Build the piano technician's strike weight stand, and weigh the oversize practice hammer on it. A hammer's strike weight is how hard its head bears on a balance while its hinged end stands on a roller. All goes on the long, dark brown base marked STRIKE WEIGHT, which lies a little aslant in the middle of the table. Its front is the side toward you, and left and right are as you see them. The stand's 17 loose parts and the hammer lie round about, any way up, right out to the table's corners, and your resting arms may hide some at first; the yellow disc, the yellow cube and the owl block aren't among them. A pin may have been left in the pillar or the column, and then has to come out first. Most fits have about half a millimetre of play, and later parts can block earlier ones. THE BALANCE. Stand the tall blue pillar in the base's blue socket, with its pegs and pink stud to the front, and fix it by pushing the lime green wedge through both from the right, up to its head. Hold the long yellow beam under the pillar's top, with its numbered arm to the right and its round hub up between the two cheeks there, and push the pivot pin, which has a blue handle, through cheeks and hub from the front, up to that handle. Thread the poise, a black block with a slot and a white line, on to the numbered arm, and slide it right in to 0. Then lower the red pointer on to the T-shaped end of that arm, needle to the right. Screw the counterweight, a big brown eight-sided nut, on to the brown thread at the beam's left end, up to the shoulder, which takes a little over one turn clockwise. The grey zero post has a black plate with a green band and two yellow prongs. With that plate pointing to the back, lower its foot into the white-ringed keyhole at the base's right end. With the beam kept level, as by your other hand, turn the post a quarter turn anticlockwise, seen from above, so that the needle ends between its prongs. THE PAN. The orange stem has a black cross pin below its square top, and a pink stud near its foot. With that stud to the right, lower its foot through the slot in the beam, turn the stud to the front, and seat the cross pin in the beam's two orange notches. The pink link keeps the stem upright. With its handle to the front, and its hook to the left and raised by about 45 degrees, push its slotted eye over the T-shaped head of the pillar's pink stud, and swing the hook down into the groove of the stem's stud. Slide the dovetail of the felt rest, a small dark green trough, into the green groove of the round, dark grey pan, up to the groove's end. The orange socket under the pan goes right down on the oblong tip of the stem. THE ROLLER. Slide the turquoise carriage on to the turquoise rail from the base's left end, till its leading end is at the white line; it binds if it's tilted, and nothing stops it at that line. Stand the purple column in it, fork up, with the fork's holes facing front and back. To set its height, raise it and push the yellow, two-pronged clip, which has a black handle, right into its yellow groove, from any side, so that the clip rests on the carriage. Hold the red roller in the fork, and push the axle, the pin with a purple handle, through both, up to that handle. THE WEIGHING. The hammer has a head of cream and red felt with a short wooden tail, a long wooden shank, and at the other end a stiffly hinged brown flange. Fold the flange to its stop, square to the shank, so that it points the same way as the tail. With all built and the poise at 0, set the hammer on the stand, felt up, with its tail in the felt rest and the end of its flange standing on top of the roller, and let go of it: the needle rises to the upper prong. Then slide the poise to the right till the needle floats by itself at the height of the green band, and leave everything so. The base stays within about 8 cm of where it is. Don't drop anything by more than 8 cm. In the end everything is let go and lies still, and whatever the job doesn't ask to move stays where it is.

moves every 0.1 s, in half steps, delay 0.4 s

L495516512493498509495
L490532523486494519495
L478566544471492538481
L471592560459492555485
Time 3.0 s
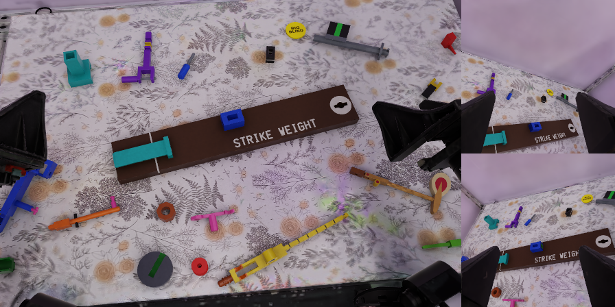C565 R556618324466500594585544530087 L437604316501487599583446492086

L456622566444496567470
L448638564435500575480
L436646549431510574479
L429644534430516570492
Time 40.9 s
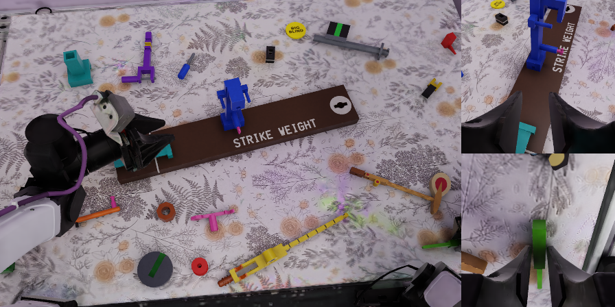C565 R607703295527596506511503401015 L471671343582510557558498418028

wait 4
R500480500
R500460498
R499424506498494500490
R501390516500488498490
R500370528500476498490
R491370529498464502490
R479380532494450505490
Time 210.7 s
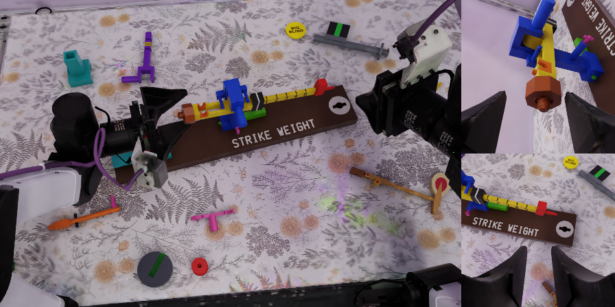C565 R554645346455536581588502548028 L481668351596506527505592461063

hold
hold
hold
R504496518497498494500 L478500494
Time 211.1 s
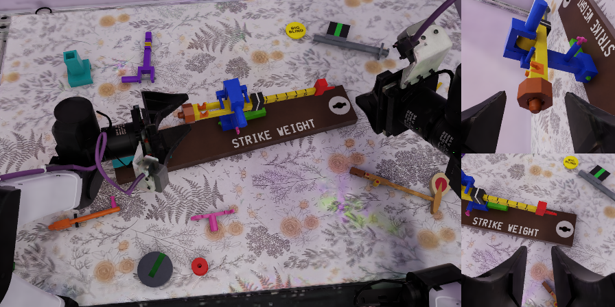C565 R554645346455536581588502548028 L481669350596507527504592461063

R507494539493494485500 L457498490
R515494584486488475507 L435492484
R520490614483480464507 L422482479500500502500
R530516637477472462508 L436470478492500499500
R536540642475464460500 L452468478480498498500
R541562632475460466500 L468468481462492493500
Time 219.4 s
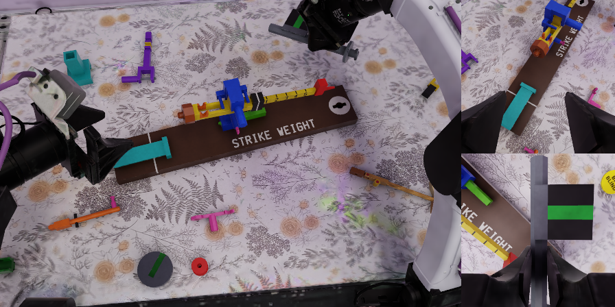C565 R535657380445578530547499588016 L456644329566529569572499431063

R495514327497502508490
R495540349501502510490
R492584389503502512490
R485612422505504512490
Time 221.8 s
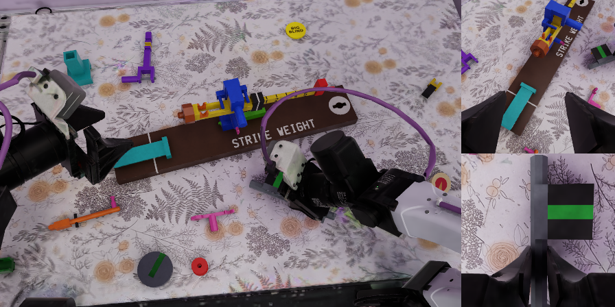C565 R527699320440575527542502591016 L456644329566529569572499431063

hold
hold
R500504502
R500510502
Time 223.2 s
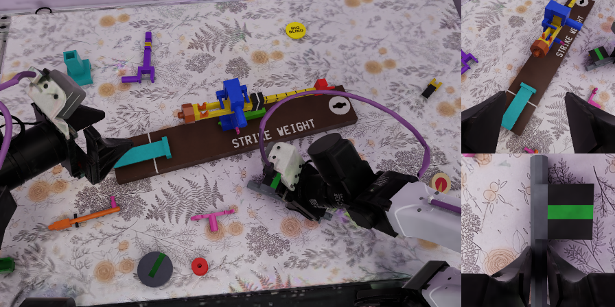C565 R526701320439575527542502591016 L456644329566529569572499431063

R504508496498500500512
R504506496
R502506496
R502504496
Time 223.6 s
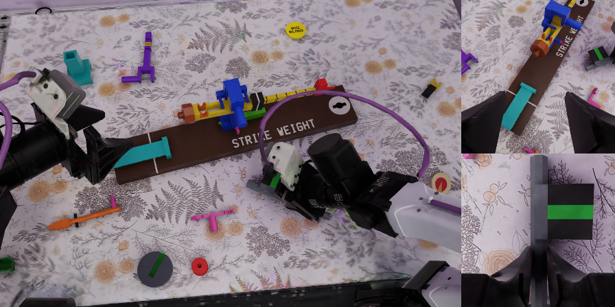C565 R526701321439574527542501591022 L456644329566529569572499431063

R500504496
hold
hold
hold
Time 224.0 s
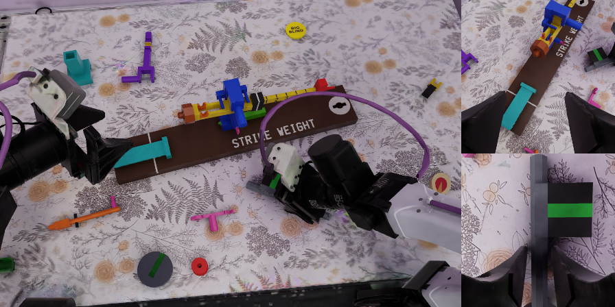C565 R526702321439574527542501591028 L456644329566529569572499431063

hold
R506478497
R512458497
R519426494 L508480505498502502500
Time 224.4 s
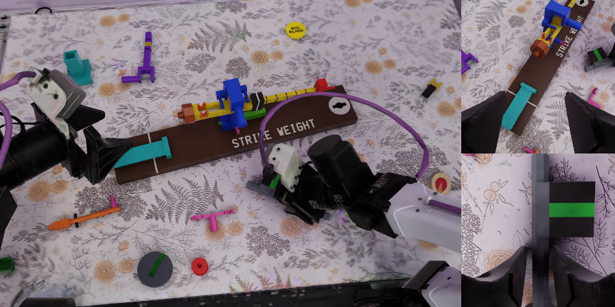C565 R526702320439574527542502591028 L456644329566529569572499431063

R518396498 L513462509495506506500
R521374518507508507500 L536438519488514517489
R528372528509516509500 L556438525475520528489
R547368554513532517500 L590470528464530545481
R560360573518544526500 L606508523457536560489
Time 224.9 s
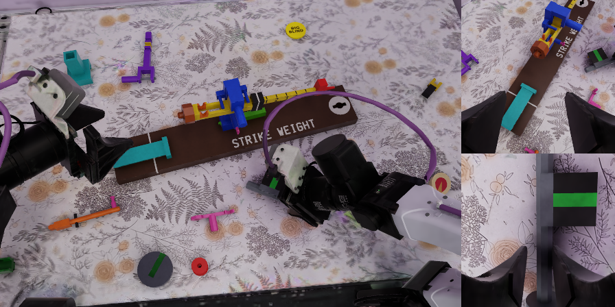C565 R528698319439575526542503591028 L457642329567528569572500430063

R575346585525554534500 L620566506455542576485
R581334585531556539500 L619606492458546589492
R590328574537556541500 L607638471466548591494
R595324564541554540500 L594646460474550592500
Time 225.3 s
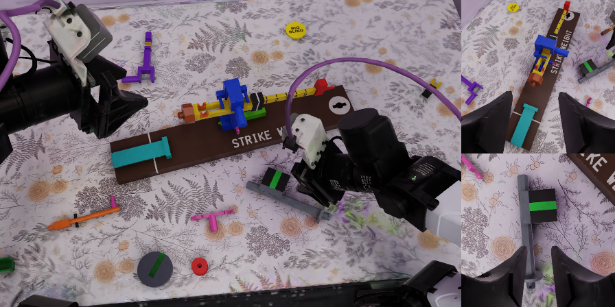C565 R532679325437568537551500586028 L470624336573536558560506420045

R600320549545552538500 L577652448482550587500
R603310539551552537500 L571648446491552582500
R601312521553548533500 L563652441495552576500
R596318506554544529500 L559652441500552572500
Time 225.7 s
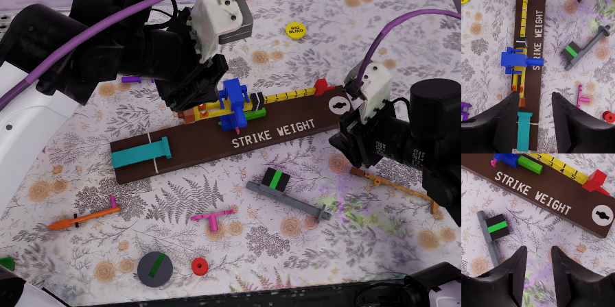C565 R547658338442550565575500567028 L496633338568567530531511405034

R579340495548536522500 L553654442502550566500
R565360490545530518500 L549656444505548563500
R545388488535520511500 L536650451505542555500
R533406487529516509500 L526644458508536549500
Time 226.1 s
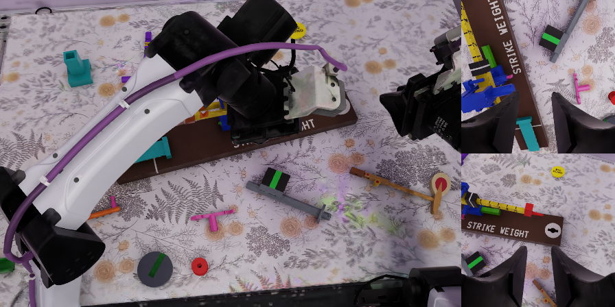C565 R564637343458526587590501543028 L514654330547588510498513401034

R519424490524510504500 L510624475507526537500
R509438491520506504500 L499612488506518527500
R506450495516504501500 L486596497504508520500
R506454495514504501500 L482584500502504518500
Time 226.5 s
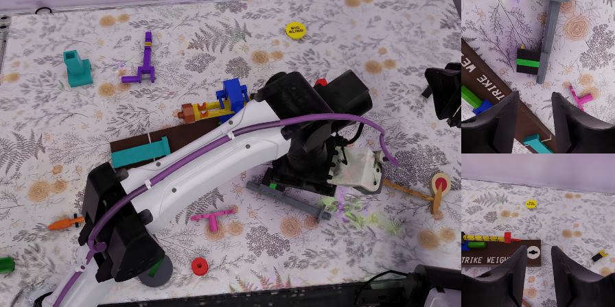C565 R574622342472508596596503528028 L526677320525597502469510405034

R506456495512504499500 L482560500501502514500
R506458495512504499500 L480544500501500514500
R506460495512504499500 L474538498499500516500
R504474496508504501500 L468534493496500518500
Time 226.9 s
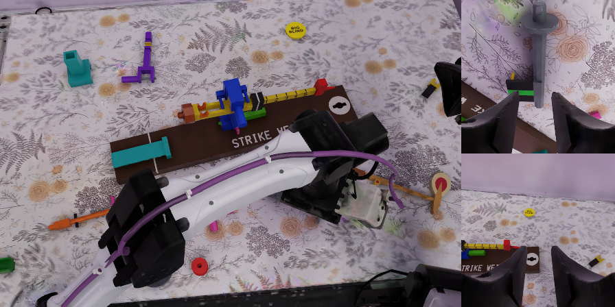C565 R575619341473503596596503527028 L530690317518598503459510409034

R502488498 L466536493496500518500
L467536491496500518500
L469532491496500518500
R502504502 L478520494497500512500
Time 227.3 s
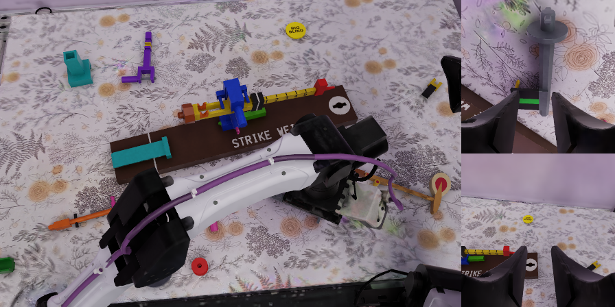C565 R576614340474499596596502526028 L531692319519598505459512410034

R502504502 L484508497497498508500
R502504502 L488500497
R502504502 L492496495
R502504502 L496496496
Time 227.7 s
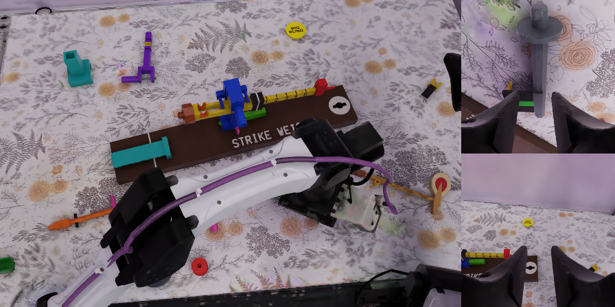C565 R576613340474497596596501526028 L528696318514599504459510409034

R502504500 L498496498
hold
hold
L504496500
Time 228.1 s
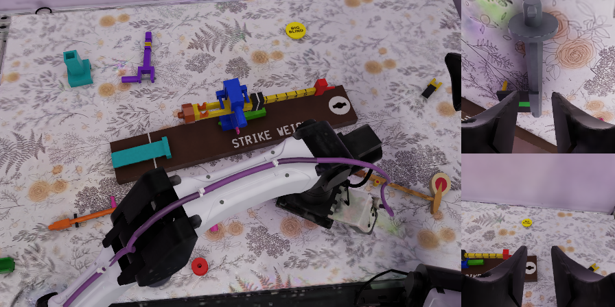C565 R576613340475497597597502525028 L527697318512599503458508409034

R498504500 L504496500
L504498500
L504498500
L504498500
L504498500
L501512506498498500500
L501522508498496500500
L501528510496496500500
L503534508
L503534508
L506534505
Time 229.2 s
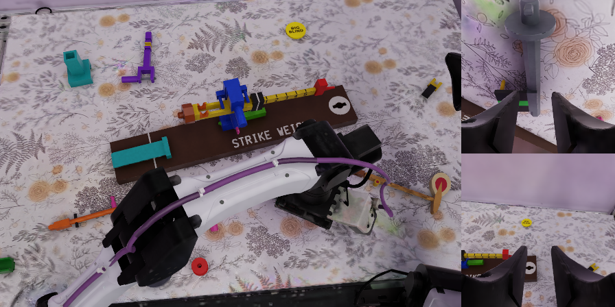C565 R576613340475497597597502525028 L526697317511599503458507409034

L504532502
L504534500
L504532500
L504532500
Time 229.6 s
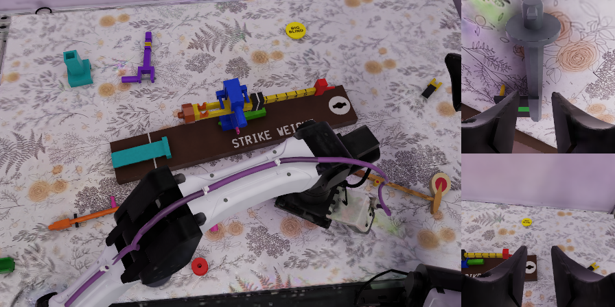C565 R576613340475498597597502525028 L526700318510599502459506409034

L504532498
L502528498
L502524498
L502520498
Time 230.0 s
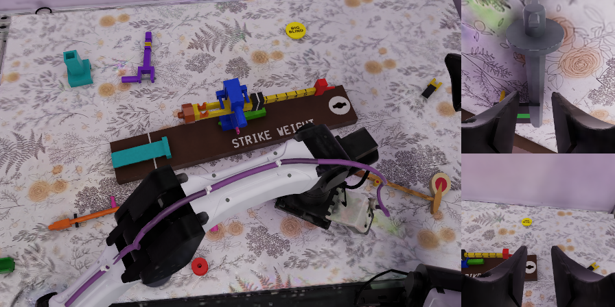C565 R576613340475498597597502525028 L527702319510599503459507409034

L502518498
L500518496
L500518498
L500516498496498500466
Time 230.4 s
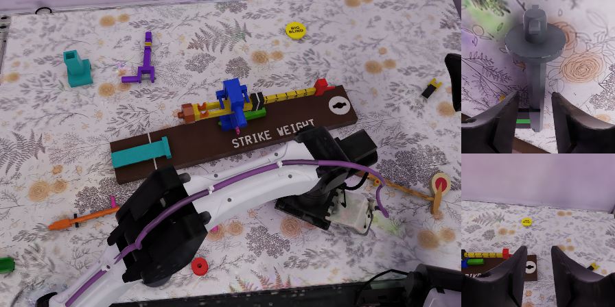C565 R576613340475498597597502525028 L527703319511599503459507409034

L500512498498498500466
L500506500498498500478
L500504500500498500484
L500504500500498500484
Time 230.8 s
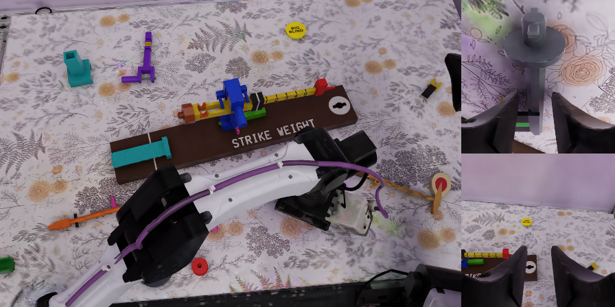C565 R576613340475498597597502525028 L527705318511599502459506409028

L500504500500498500484
hold
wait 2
L500504500
L500504500
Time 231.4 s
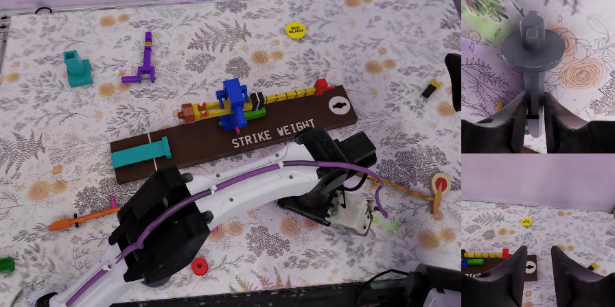C565 R576613340475498597597502525028 L527705318511599502460506409016

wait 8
L500482500
L498462498
L490424499496490498490
L480386500494478497490
L462346503489454491490
L446324503487434489490
L422320493479410488490
L411306486477394484490
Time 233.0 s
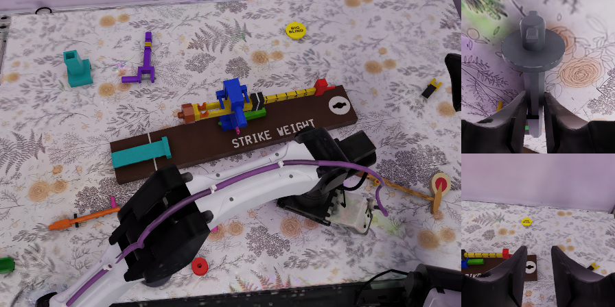C565 R576613340475498597597502525028 L526704318510600500463504407016

R480508496501490490500 L414300476476382480490
R460516493502482482500 L420302471474376478490
R422532479503464464500 L431322466470374477490
R393548465506452450500 L437346462464372479490
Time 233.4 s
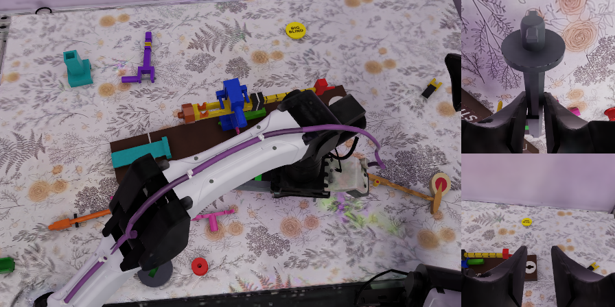C565 R576613340475498597597502525028 L519691320511599495496495400016

R372566445512438435505 L445368463460374480490
R365576432519432425505 L449382463455374482490
R369578418531428420505 L456392470451376482490
R373580409539424419500 L462400477452376480490
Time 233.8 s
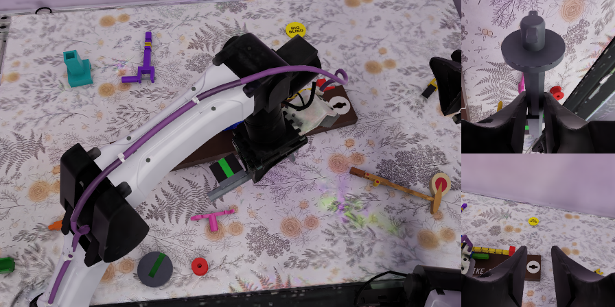C565 R568614339463499593593494537028 L508671320523597493554481418016

R386582400549424422500 L469412485452378478490
R395578395559422427500 L474422496452378476490
R406572400561428439500 L482436504456386474490
R414566408561434447500 L485450511460394474490
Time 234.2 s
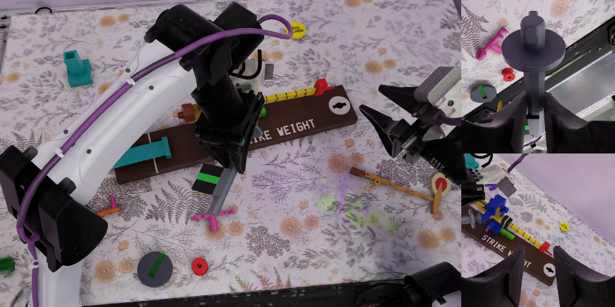C565 R543622327430507571564462567033 L500661317533594489590466473016

R424552451547458466500 L489466513466412475490
R427538488534478479500 L495474516474426476490
R440524519521494492500 L499478514486446479490
R449508528514502499500 L503480512496462482490
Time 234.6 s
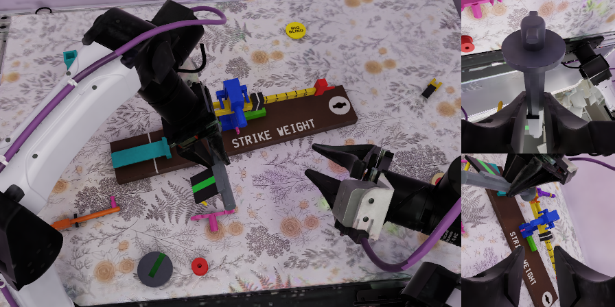C565 R523632309409520537514431572034 L494657317544589487585464539016

R468490517511500507500 L507468509505480484490
R483484507509500509500 L508456505511492487490
R494480501507498509500 L508448503515498489490
R496486500505498506500 L504448496515502491490
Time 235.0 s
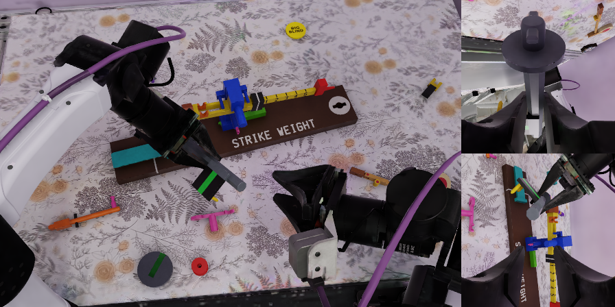C565 R512641304408530526492422562034 L492661318552585488561473575016

R496490498506498505500 L503450494515502491490
R496490498505498506500 L503450492515504491490
R498494498504498504500 L503454494513504491490
L502464496510504495490
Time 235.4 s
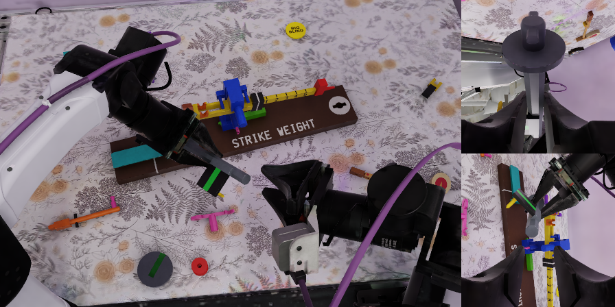C565 R509641306408530527493421561034 L493663320555583490554474580016

L502480500506502497490
L502492502
hold
hold
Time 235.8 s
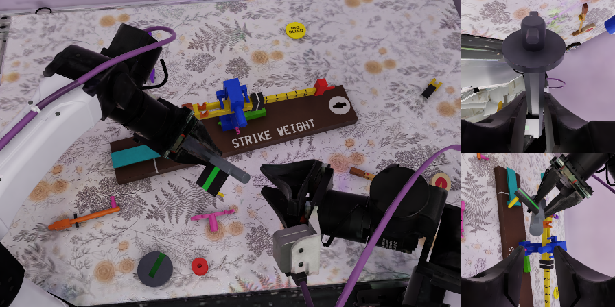C565 R509639306408527527494420559034 L493658319557582494553469579016

hold
hold
hold
hold
R485504507
